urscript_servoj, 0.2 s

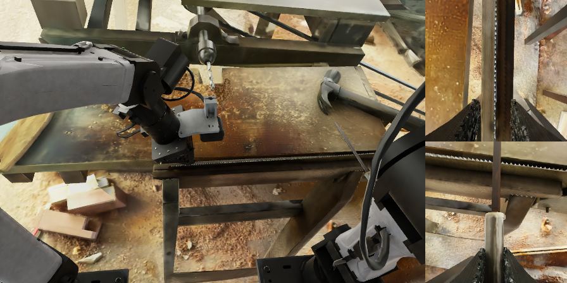R joints -75 77 35 -45 -37 -84, 149 -379 57, 59 13 -80, 16 -99 -4, 15. L joints -33 92 57 -41 20 52, 235 1 75, -1 -40 -91, -100 -5 3, 27. Camera -86 5 585, 57 -9 -82, -8 -100 5
servoj([-1.3107, 1.3509, 0.6098, -0.7923, -0.6522, -1.4593]) # right
rq_move(214) # right
servoj([-0.5703, 1.6092, 0.9922, -0.7229, 0.3476, 0.9001]) # left
rq_move(182) # left

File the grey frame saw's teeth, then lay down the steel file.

servoj([-1.3539, 1.3495, 0.6431, -0.7923, -0.6605, -1.4388]) # right
rq_move(255) # right
servoj([-0.5707, 1.6140, 1.0049, -0.7118, 0.3457, 0.9004]) # left
rq_move(183) # left
